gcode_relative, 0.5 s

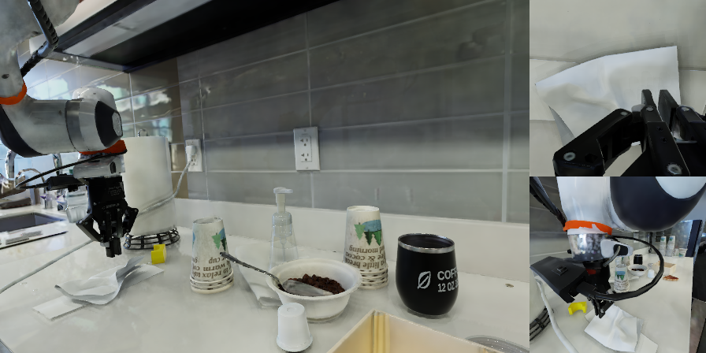R 400 -345 69, 0 -1 -100, 25 -97 1, 12. Camera -311 -142 275, 72 -69 -9, -70 -72 -6

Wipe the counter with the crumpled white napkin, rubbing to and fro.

G91 G1 X3.8 Y-2.7 Z-20.6 A0.2 B0.0 C-0.1 S4.0
